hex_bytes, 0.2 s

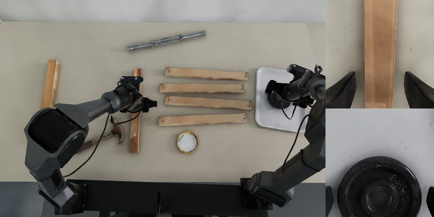R 470 825 353, 9 97 22, 90 1 -43, 106. L -103 827 308, -1 98 18, 100 1 0, 56. Camera 851, 0 94 34, 100 0 0

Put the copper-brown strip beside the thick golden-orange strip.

8167FB7B18008078000007FC8027FB8008008007A1
